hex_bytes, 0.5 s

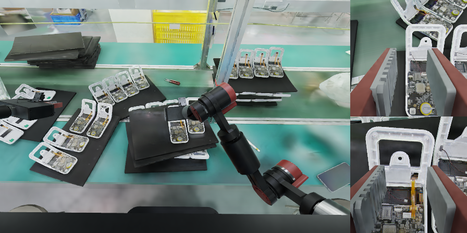R 27 526 433, -11 77 63, 99 1 15, 29. L -495 526 473, 24 63 74, 96 -4 -28, 21. Base. Head 0 52. Camera 697, 1 79 62, 100 -1 0

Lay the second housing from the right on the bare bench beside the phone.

8235DB8397CE8F0874ADF800800800800800800B48800800800800800
